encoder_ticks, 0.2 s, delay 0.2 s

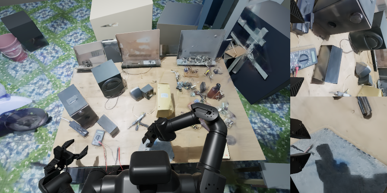R joints -103 -28 124 -126 146 -32 -35, 260 -7 71, -20 25 -95, -66 -75 -6, 32. L joints 34 10 61 -134 5 37 -75, 272 444 156, 75 -33 -58, -41 -91 -1, 108. Camera 43 11 1182, 49 -2 -87, -4 -100 0
873,1727,3458,613,3710,1685,1648,32,2438,2159,2738,522,2105,2466,1190,108

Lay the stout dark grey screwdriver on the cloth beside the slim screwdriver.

932,1764,3298,780,3399,1411,1741,42,2438,2159,2738,522,2105,2466,1190,108
